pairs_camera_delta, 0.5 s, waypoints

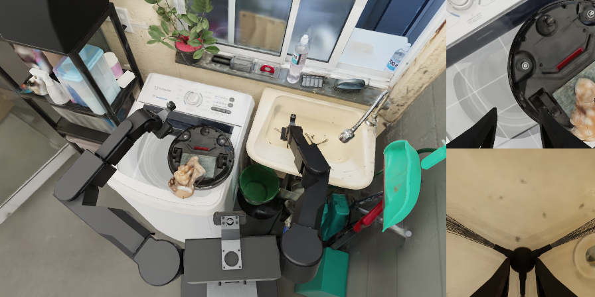R 356 -61 1484, 6 13 99, 99 13 -8, 24. L -226 -84 1110, 31 10 94, 68 67 -30, 40. Camera 1117, -1 -48 -88

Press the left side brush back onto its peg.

R: position x=+2 y=-19 z=-16 rotation rx=+1.3 ry=-0.1 rz=-0.6 grip=-24 | L: position x=+0 y=+0 z=+0 rotation rx=+0.0 ry=+0.0 rz=+0.1 grip=+1
